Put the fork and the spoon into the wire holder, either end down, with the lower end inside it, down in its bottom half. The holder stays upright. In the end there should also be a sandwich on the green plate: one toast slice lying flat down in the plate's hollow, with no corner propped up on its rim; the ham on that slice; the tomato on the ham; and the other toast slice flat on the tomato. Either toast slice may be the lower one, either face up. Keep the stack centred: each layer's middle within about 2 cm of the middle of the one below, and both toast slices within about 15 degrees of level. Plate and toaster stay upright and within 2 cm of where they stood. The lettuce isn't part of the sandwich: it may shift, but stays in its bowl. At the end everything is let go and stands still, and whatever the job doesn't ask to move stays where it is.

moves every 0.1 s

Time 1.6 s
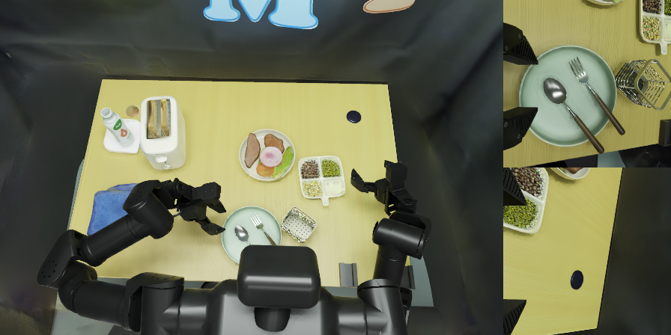C568 R592785366478558579596500527108e587778244 L475788316545589490494492401055e385739272

L546496475502528509500
L545497475504528509500
L544497474506527509500
L543498474508526509500
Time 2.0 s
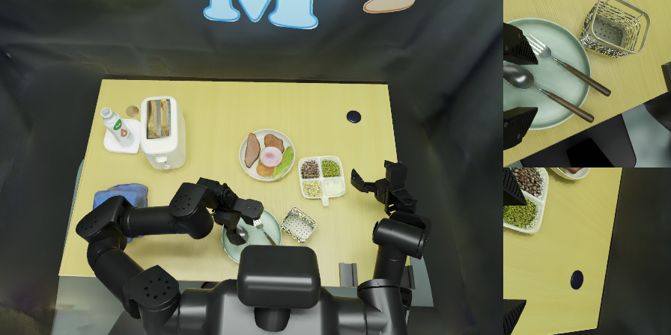C568 R592785366478558579596500527108e587778244 L495786305527594481457495410055e403740298

L543498474510526509500
L543498474511525509500
L543498475511524508500
L542499477511524508500e579461533
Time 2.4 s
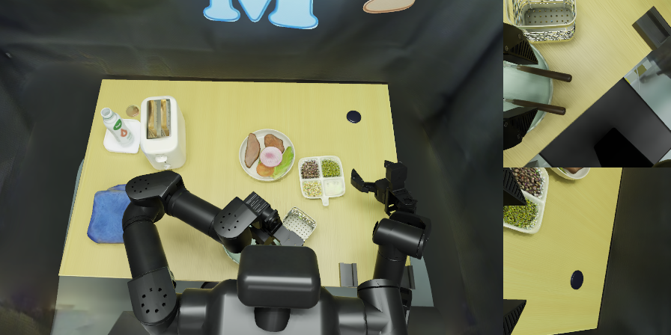C568 R592785366478558579596500527108e587778244 L514786294511599488428500431055e430731317

L533499483509519507500e565464520
L524498492508513505500
L512500496504506503500
L503500500
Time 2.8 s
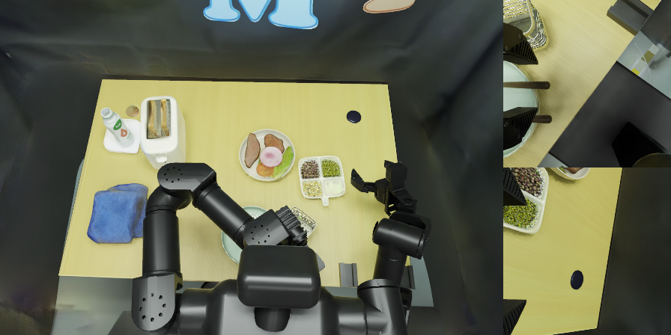C568 R592785366478558579596500527108e587778244 L522785290503600496418500443055e448722322

hold
hold
hold
L499510501500500500483
L499520501500500500483
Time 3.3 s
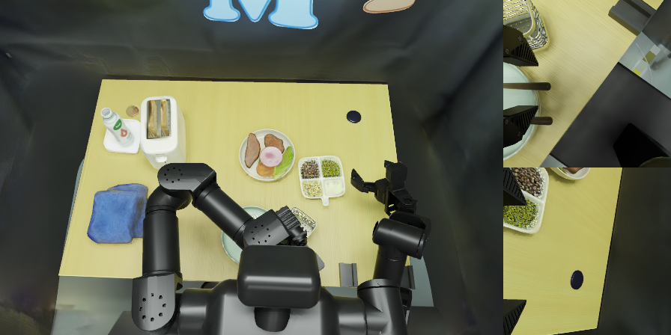C568 R592785366478558579596500527108e587778244 L522788291503600496418501443047e448723322

L498532500499500501487
L499538500499500501495
L498533499
L498526498
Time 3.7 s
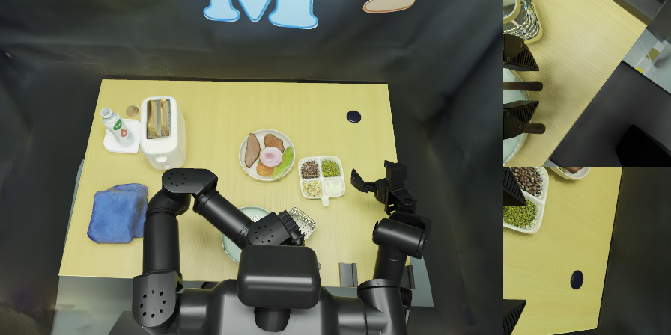C568 R592785366478558579596500527108e587778244 L522800291503600496418500443039e447729321

L499520499
L499518498
L500510499
L500504499
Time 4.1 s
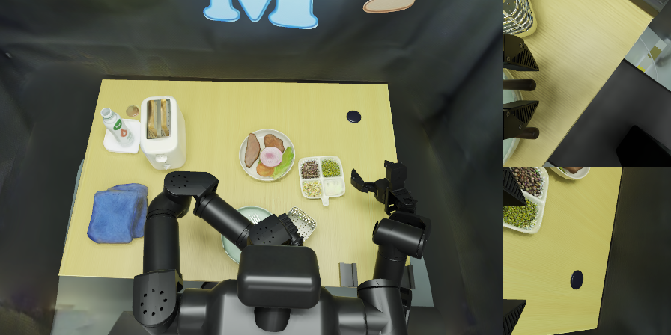C568 R592785366478558579596500527108e587778244 L522806290502600495418499443039e447732320

hold
hold
hold
L501500500500500499461
L500500500500500499461
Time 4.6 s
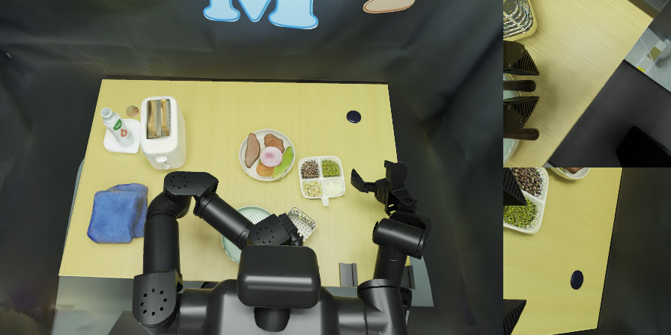C568 R592785366478558579596500527108e587778244 L522806291503600495418500443021e446733320

L500500499500500500472
L500500499500500500486
L500500500500500500486
L500500501500500500486
L500488501
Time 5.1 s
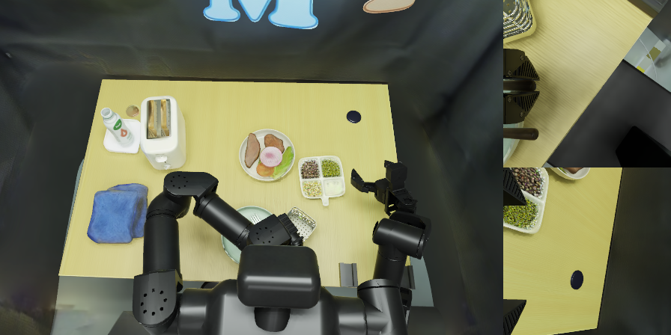C568 R592785366478558579596500527108e587778244 L522805290503600495418499443014e446732320

L501476501
L506457503498499497490
L510445503495499495490
L514438506491498489490
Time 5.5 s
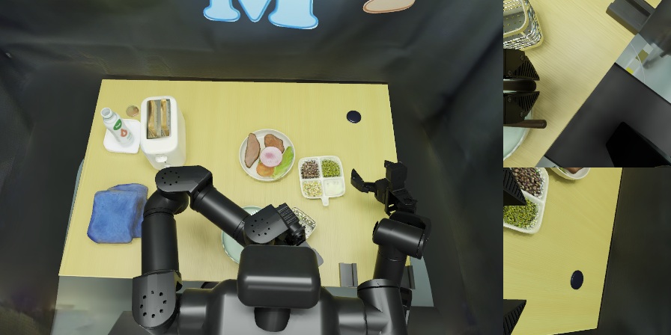C568 R592785366478558579596500527108e587778244 L524788291507599488418499443014e444728321

L517437507486497485490
L516438509482496484490
L516438512481495483490e477511493
L515439516481494482490e481510493
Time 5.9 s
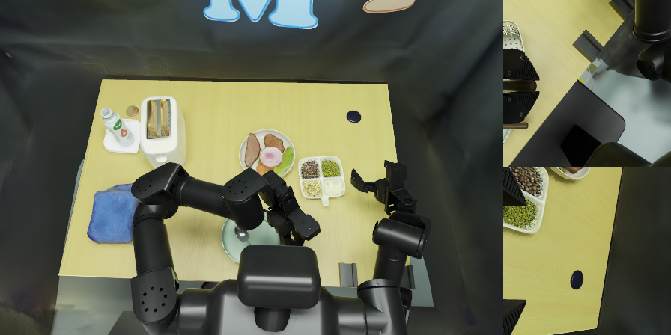C568 R592785366478558579596500527108e587778244 L530762293530589465421502438014e435732318

L514439520481493481490
L516446519480493482490
L519451519480492482490
L534465513481489484490e515520494
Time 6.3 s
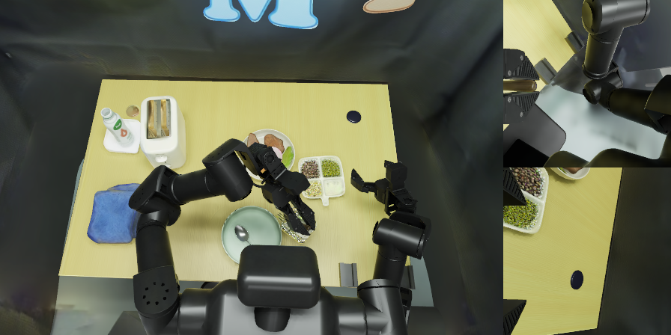C568 R592785366478558579596500527108e587778244 L538741300556565448430503429014e434740315

L547479509483487487490e524522494
L531503503490492493490
L511521500495497498490
L503517500
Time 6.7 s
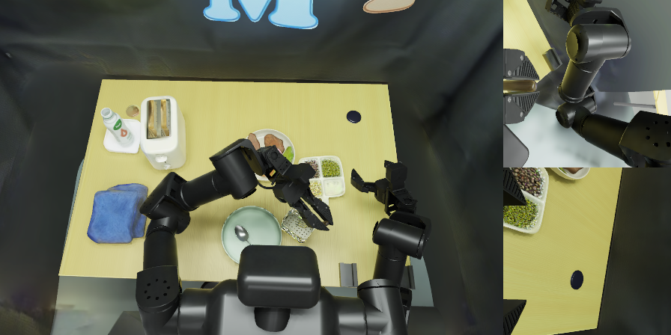C568 R592785366478558579596500527108e587778244 L548742302566552447437500422014e439748312

L501506500
hold
hold
L499510501
L497520502
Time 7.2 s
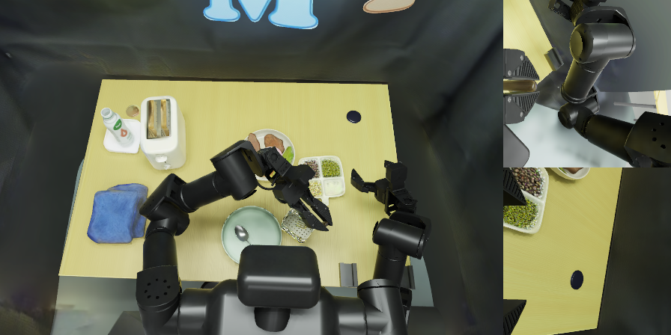C568 R592785366478558579596500527108e587778244 L548746303566552447437500422014e438749311

L496530503
L496535504
L495536503
L495534502
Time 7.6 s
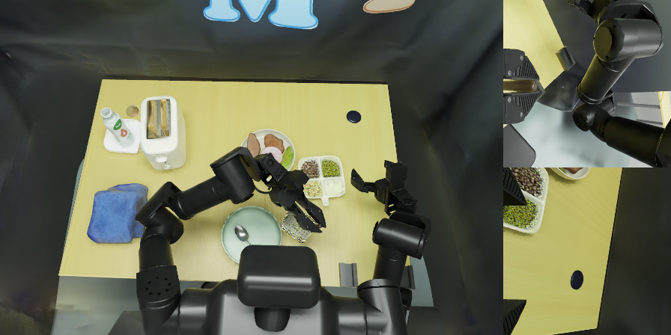C568 R592785366478558579596500527108e587778244 L546759304566552447437500422014e433754306

L497526502
L498520501
L498517501
L497518502
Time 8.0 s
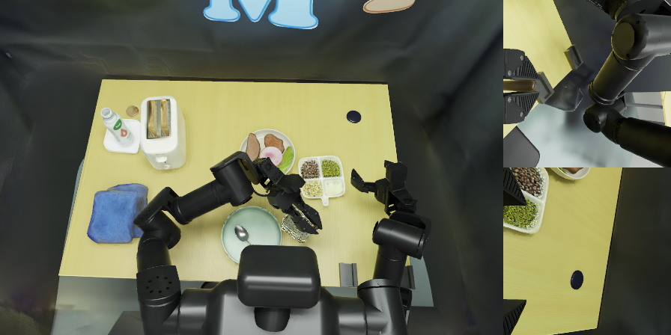C568 R592785366478558579596500527108e587778244 L545767305566552447437500422014e431757303

L498511501
L499504500
hold
hold
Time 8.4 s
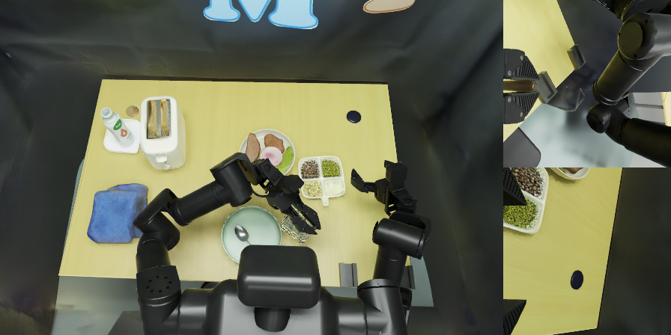C568 R592785366478558579596500527108e587778244 L545769305566552446437500422014e431758303

L500498500501501499540
L500497500501501499540
L497485502500500500535
L494473504500500501517
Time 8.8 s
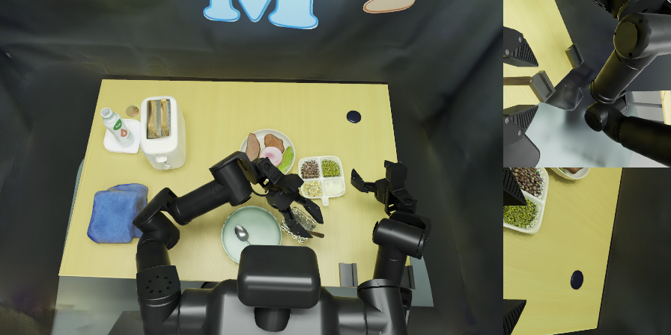C568 R592785366478558579596500527108e587778244 L544766305566552446437500422051e430756304

L480484496508503506506
L468503485514506511500
L462518476516508514500
L462525473517508516500
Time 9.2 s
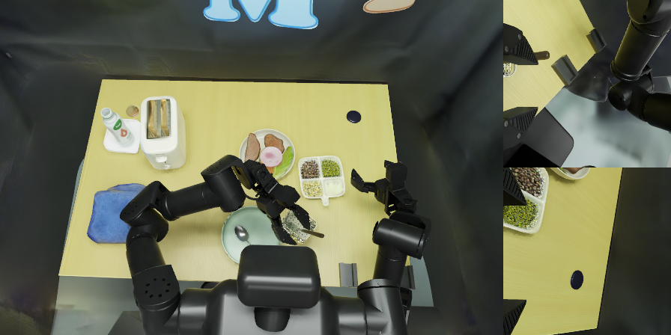C568 R592785366478558579596500527108e587778244 L531769299552572453431502428054e423748307

L461528472517508516500
L461528472517509516500
L462527473517509516500
L462526473516508515500
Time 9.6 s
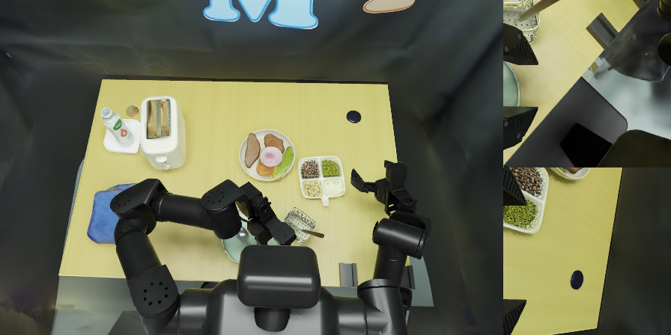C568 R592785366478558579596500527108e587778244 L516780288528591469423502436054e419739310

L469521479512506512500
L477516483509506509500
L489507492505503505500
L496502497
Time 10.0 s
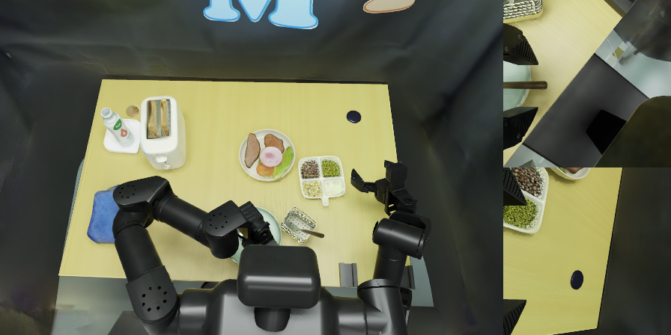C568 R592785366478558579596500527108e587778244 L508786283517596478419500441054e420734313

hold
hold
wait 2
L501510499500500500483
L502520498500500500483
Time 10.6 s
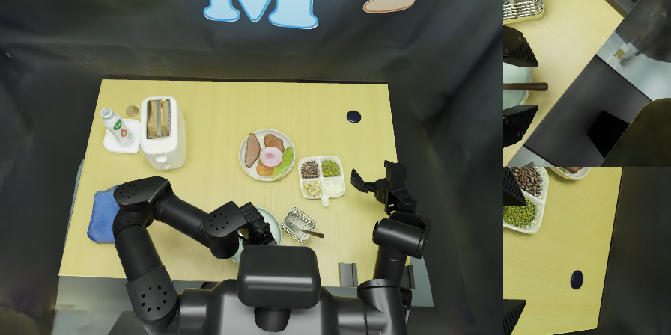C568 R592785366478558579596500527108e587778244 L509788283517596479419501441047e420735313

L501531495499501500487
L502537495499501500495
L500533494
L500526494
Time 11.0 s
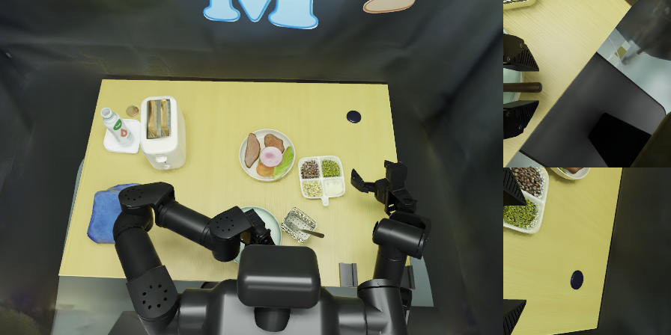C568 R592785366478558579596500527108e587778244 L510801282517596478419501441038e419739310

L501520496
L501518496
L500510497
L500504497
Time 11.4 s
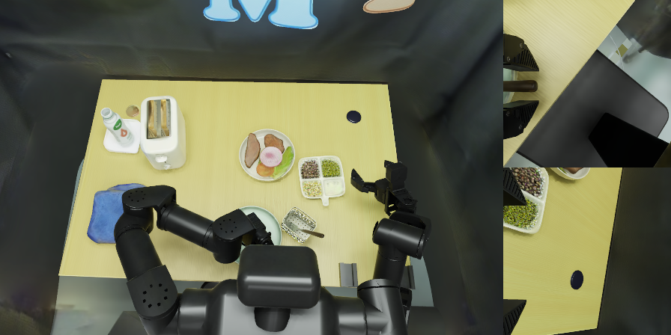C568 R592785366478558579596500527108e587778244 L510806281517596478419501441038e419741309

L501501499
hold
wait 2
L500500499500500500462
L500500500500500500462
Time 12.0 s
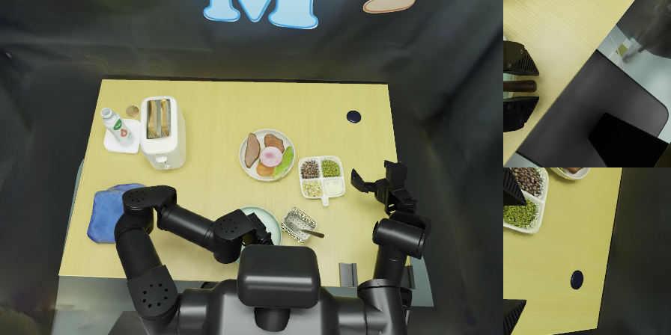C568 R592785366478558579596500527108e587778244 L510807281517596478419500441021e420741309

L500500500500500500473
L500500500500500500486
L500500500500500500486
L500500500500500500486
L500488500
L500476500
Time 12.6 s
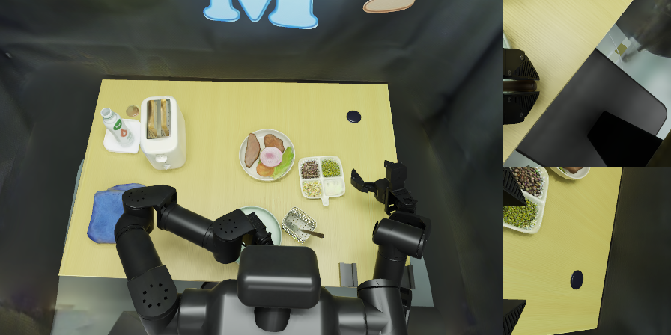C568 R592785366478558579596500527108e587778244 L510804280516596477419500441015e420741310

L506457504499499497490
L511445506496498494490
L520441512493495489490
L524442515489493485490
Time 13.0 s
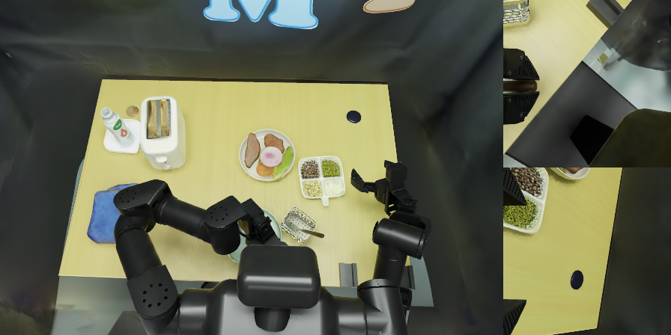C568 R592785366478558579596500527108e587778244 L515782282527591469421503438015e419740310

L524443519486492483490
L524443522485491482490
L523443525485490481490
L522443526485490480490
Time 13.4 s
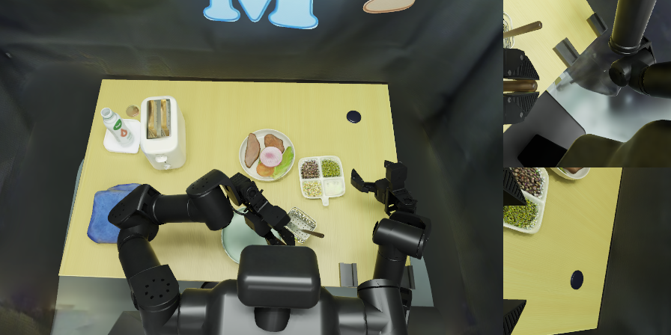C568 R592785366478558579596500527108e587778244 L525759290554572456431508428015e419748305

L523448529484489481490
L525451531484488481490
L533460532485485483490
L540468532485483485490
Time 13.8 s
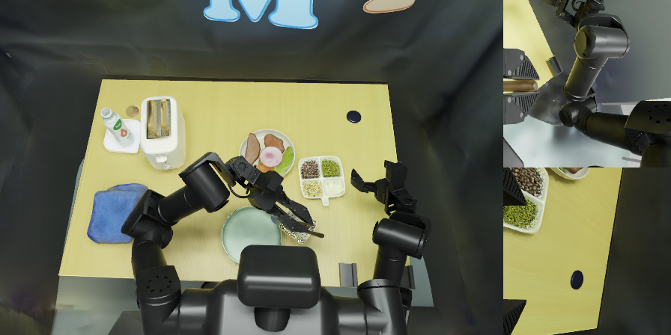C568 R592785366478558579596500527108e587778244 L538740303578545457449507415015e427757302

L546482528487483488490e540527489
L550494527489482491490
L531511514493489496490
L510524504497496499490
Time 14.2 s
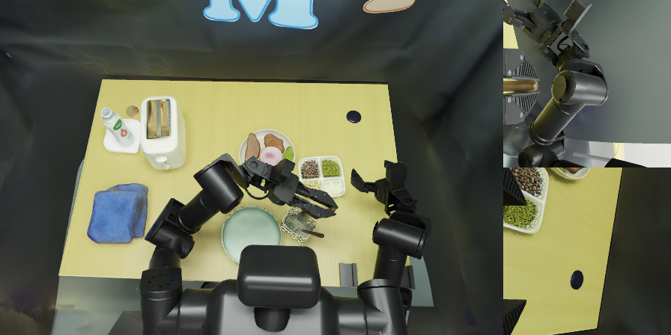C568 R592785366478558579596500527108e587778244 L553740312590531469467501406015e439766297

L502517501
L501507499
hold
Le496498502
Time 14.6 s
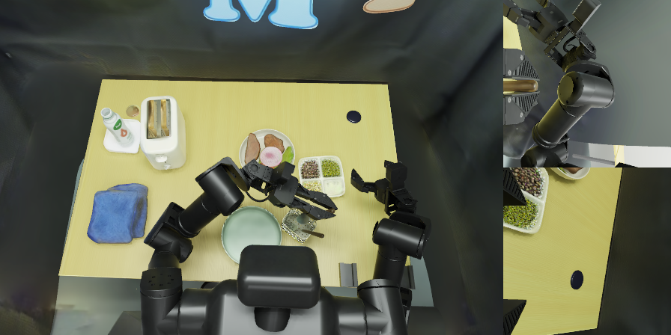C568 R592785366478558579596500527108e587778244 L553743312590531469468500405015e438768294

L498512502
L496525504
L495537503
L495542503
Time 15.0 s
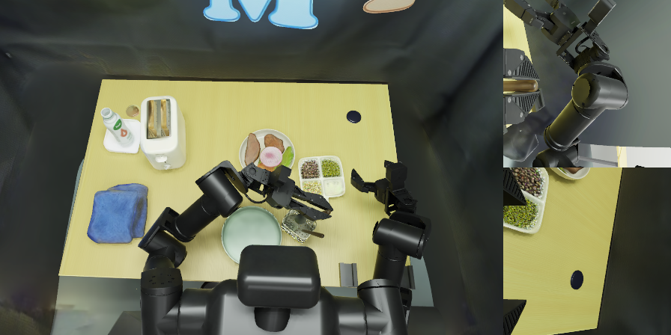C568 R592785366478558579596500527108e587778244 L552753314590531470468502405015e433769291

L495537503
L496530502
L497523502
L497521501
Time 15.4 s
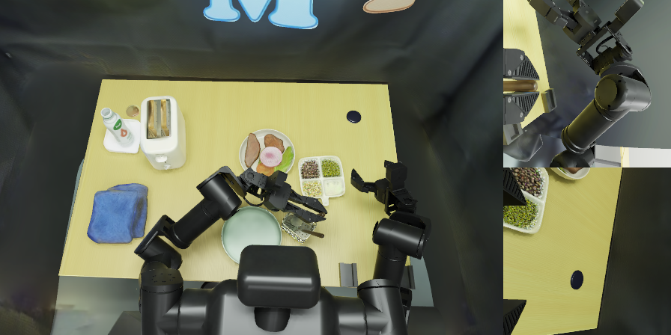C568 R592785366478558579596500527108e587778244 L550765315590531470468501405015e430772286

L499512500
L500505500
hold
hold
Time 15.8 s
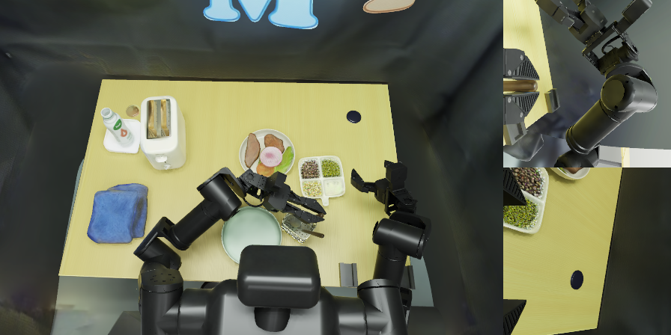C568 R592785366478558579596500527108e587778244 L550767315590531470468500405015e430772285

L499497500500501499540
L499494500500501499540
L493481504499499501534
L486468507499498502516
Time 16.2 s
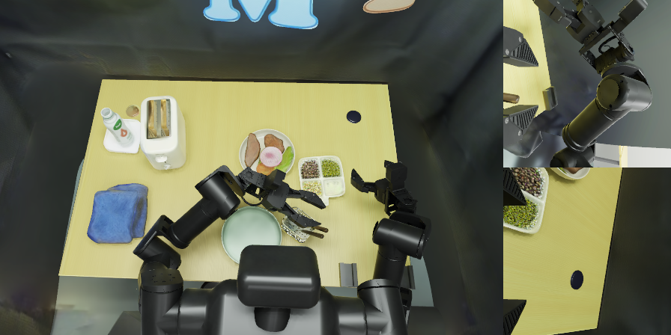C568 R592785366478558579596500527108e587778244 L548762315590531469468498405051e429771287

L469474522498490507505
L456488534494484513500
L449494540493481516500
L449494540493480517500
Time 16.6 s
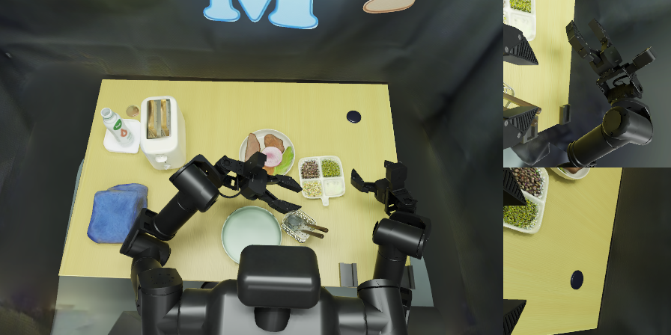C568 R592785366478558579596500527108e587778244 L530759328587547485492484402054e421764291

L448495540494480517500
L448495540494480516500
L448495540493480516500
L448496540493480516500
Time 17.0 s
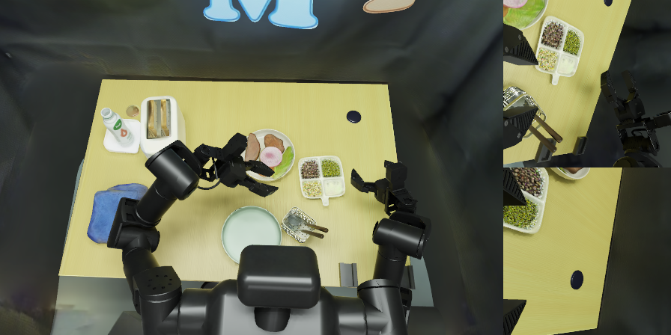C568 R592785366478558579596500527108e587778244 L512759341577563500520475405054e414753298

L436497549492475518500e447418517
L426494556491471520500e453416512
L419491560491468519500e463421507
L417490562492467518500e473431504
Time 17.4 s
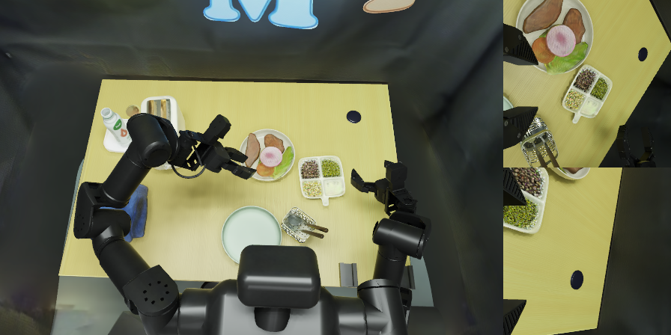C568 R592785366478558579596500527108e587778244 L491759357560579513552473419054e401730302

L422492559494468516500e482444500
L434496550495473513500
L444499540496477510500
L445499539497477509500
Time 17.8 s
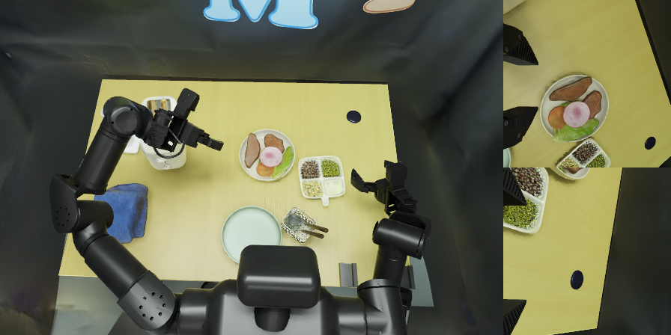C568 R592785366478558579596500527108e587778244 L464758376537589526583481447054e397713303

L445498540498477508500
L446498539499477507500e500476500
L448498538499477507500e503478502
L444498538499476508500
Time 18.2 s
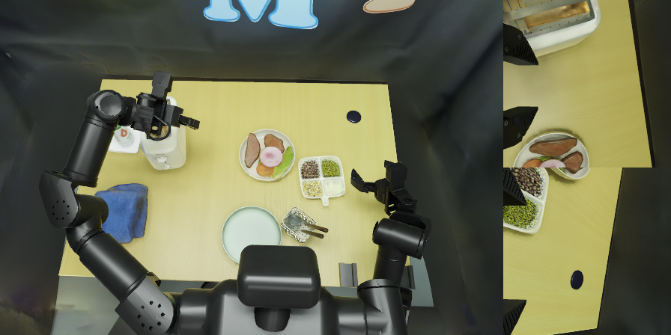C568 R592785366478558579596500527108e587778244 L442758392517593533597490478054e399705304

L447498538499476507500
L447498537500477506500
L459498529500482505500
L468498522500486504500
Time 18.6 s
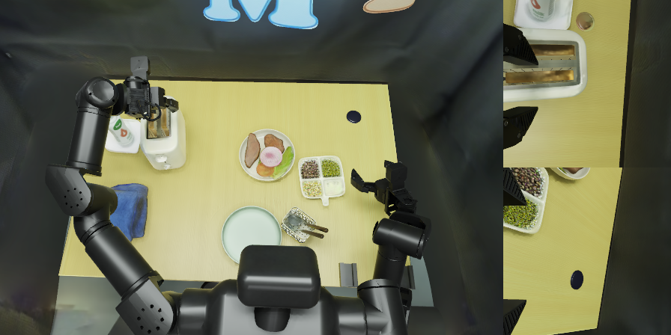C568 R592785366478558579596500527108e587778244 L423758405499594534600499506054e405701309

L484498512500493502500
L494498503
L499498500
hold
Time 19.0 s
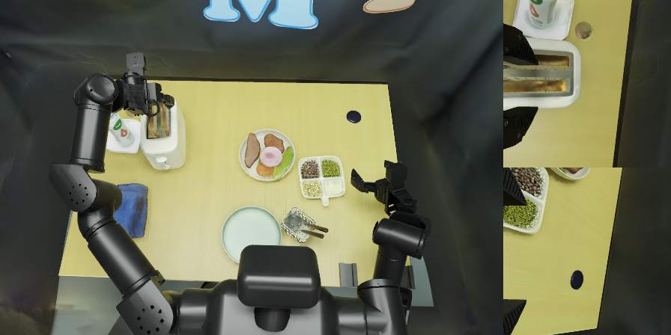C568 R592785366478558579596500527108e587778244 L420758407496594534599500511054e408701310

hold
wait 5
L500508501500500500477
L501517502500500500477
L501524502499500500483
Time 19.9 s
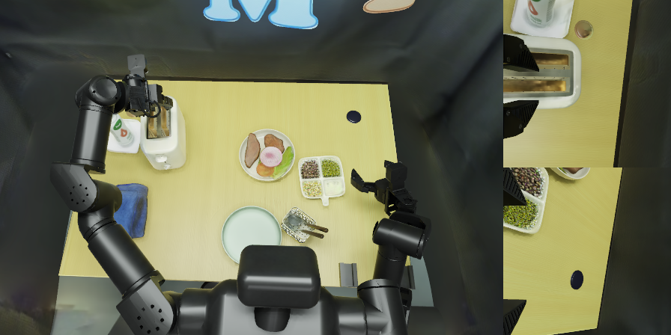C568 R592785366478558579596500527108e587778244 L420761408496594534599500510035e408702310

L501525503499500499493
L501521504
L500518503
L500515503
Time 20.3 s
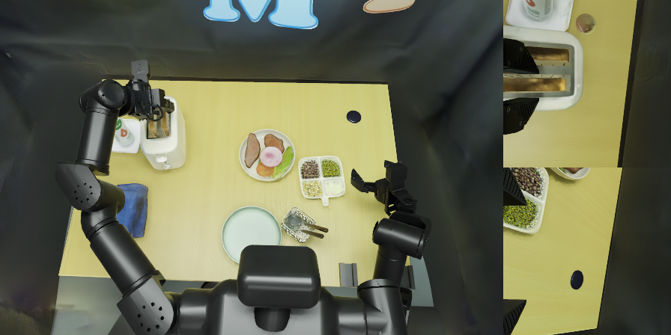C568 R592785366478558579596500527108e587778244 L420769409497594534599499510031e408705311

L500515503
L500510501
L500504500
hold
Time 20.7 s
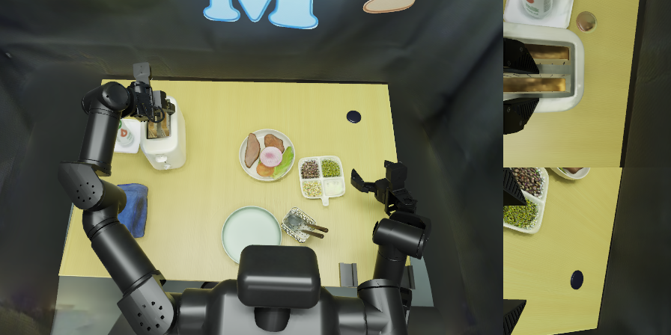C568 R592785366478558579596500527108e587778244 L420772409497594534599499510031e409706311

hold
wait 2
L500501500501500501477
L500501500501500501477
L501501500500500500483
